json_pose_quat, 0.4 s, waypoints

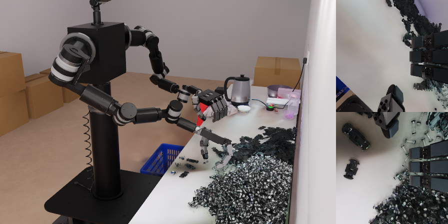R 582 -67 48, -28 -31 -91, -87 47 11, 53, tips -109 -61 134, -116 -120 135, -92 -141 135, -68 -159 128. L 486 292 125, 9 11 -99, 100 -2 9, 46, tips -109 63 133, -110 115 134, -86 134 134, -64 154 126. Camera 932 -1682 907, -32 88 -34, 94 34 0
{"right": {"position": [0.582, -0.067, 0.048], "rotation": [0.207, 0.509, -0.833, 0.061], "gripper": 0.053, "thumb": [-0.109, -0.061, 0.134], "index": [-0.116, -0.120, 0.135], "middle": [-0.092, -0.141, 0.135], "ring": [-0.068, -0.159, 0.128]}, "left": {"position": [0.486, 0.292, 0.125], "rotation": [0.007, -0.712, -0.698, -0.072], "gripper": 0.046, "thumb": [-0.109, 0.063, 0.133], "index": [-0.110, 0.115, 0.134], "middle": [-0.086, 0.134, 0.134], "ring": [-0.064, 0.154, 0.126]}}

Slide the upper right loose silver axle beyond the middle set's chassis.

{"right": {"position": [0.572, -0.064, 0.024], "rotation": [0.209, 0.513, -0.830, 0.063], "index": [-0.115, -0.119, 0.132], "middle": [-0.093, -0.141, 0.135], "ring": [-0.069, -0.160, 0.128]}, "left": {"gripper": 0.045, "index": [-0.111, 0.116, 0.134], "ring": [-0.063, 0.154, 0.126]}}
